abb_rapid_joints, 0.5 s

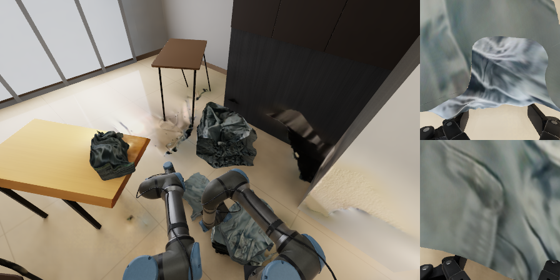R joints -55 -187 -82 11 95 0, 539 14 41, 14 20 -97, 58 -81 -8, 88. L joints -72 -196 -36 -49 82 145, 724 286 30, -14 -20 -97, -81 59 0, 88. Camera -93 23 1515, 70 0 -72, 3 -100 3
T_ROB_R: MoveAbsJ [-55.1,-187.2,-82.1,11.3,95.4,0.0], vmax, fine, tool0;
T_ROB_R: g_MoveTo 87.6;
T_ROB_L: MoveAbsJ [-71.9,-195.6,-35.7,-48.6,81.6,144.9], vmax, fine, tool0;
T_ROB_L: g_MoveTo 87.6;

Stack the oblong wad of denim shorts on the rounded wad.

T_ROB_R: MoveAbsJ [-55.2,-184.9,-83.9,11.7,96.1,-0.9], vmax, fine, tool0;
T_ROB_L: MoveAbsJ [-72.2,-193.1,-39.2,-47.8,81.6,145.1], vmax, fine, tool0;
